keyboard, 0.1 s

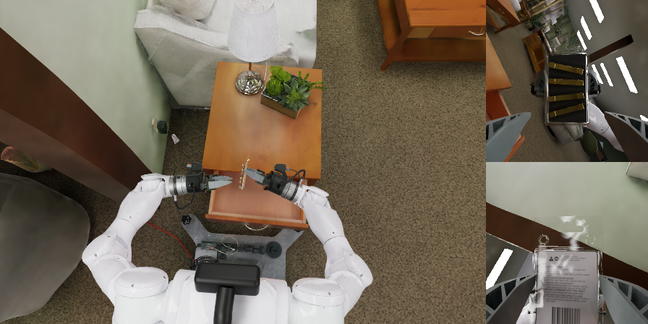R 6 1088 356, -91 -19 37, -1 90 43, 59. L -59 1106 317, 100 -4 9, 0 -90 -43, 78. Camera 1341, 0 94 34, 100 0 0

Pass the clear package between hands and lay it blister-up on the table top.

R> x41 L> d3 f1 w1
